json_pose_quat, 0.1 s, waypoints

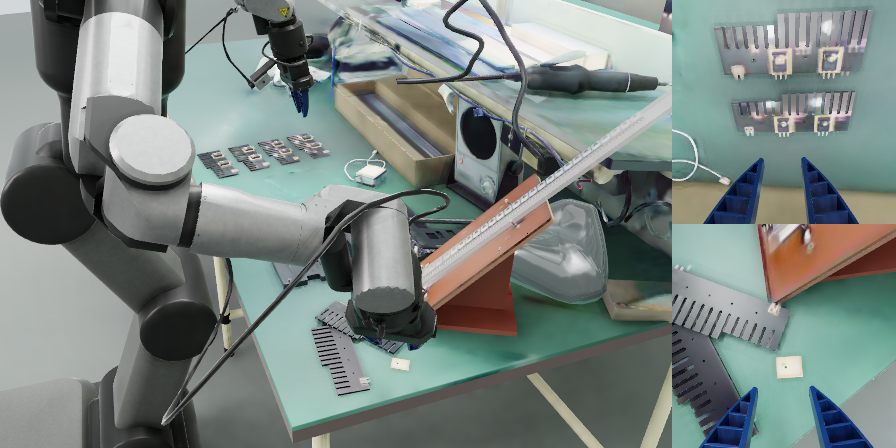R 289 -417 64, 29 40 -87, 81 -59 0, 40. L 415 424 111, 18 2 -98, -11 99 0, 30. Camera -38 -1056 705, 29 80 -52, 94 -35 0
{"right": {"position": [0.289, -0.417, 0.064], "rotation": [0.114, -0.861, -0.441, -0.228], "gripper": 0.040}, "left": {"position": [0.415, 0.424, 0.111], "rotation": [0.088, -0.054, 0.995, 0.005], "gripper": 0.030}}

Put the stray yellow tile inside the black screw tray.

{"right": {"position": [0.295, -0.425, 0.059], "rotation": [0.114, -0.854, -0.462, -0.212]}, "left": {"position": [0.415, 0.424, 0.112], "rotation": [0.086, -0.054, 0.995, 0.003]}}
